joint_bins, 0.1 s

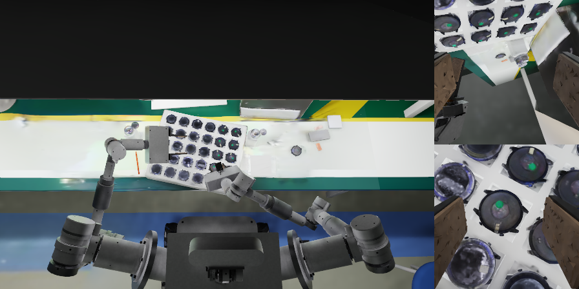R joints 126 -112 -125 -102 -4 97 43, 331 8 116, 54 17 -83, 30 -95 0, 51. L joints 73 108 -91 -110 -53 83 -111, 414 154 197, 18 -82 -54, 95 1 31, 65. Camera 13 31 1369, 32 -2 -95, 0 -100 2

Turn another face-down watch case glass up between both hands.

129 132 129 129 132 122 124 163 128 128 128 128 128 128 128 208
